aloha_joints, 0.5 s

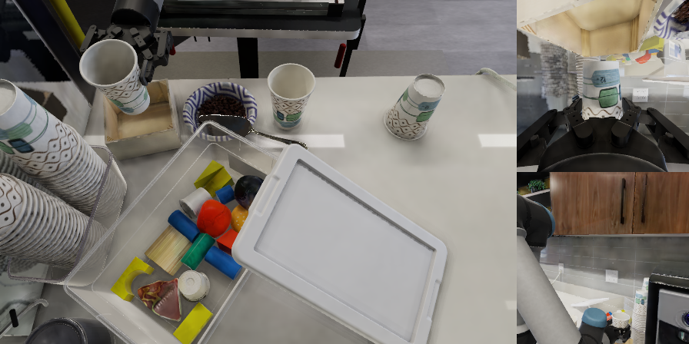R joints -250 -80 139 -47 26 -11, 460 -216 166, 99 -9 -9, 9 100 -1, 79. Camera 848 20 579, -45 -1 -89, 0 100 -1
[-4.356, -1.404, 2.421, -0.817, 0.452, -0.189, 0.93]

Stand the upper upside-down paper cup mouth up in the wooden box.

[-4.361, -1.123, 2.443, -1.116, 0.446, -0.190, 0.93]
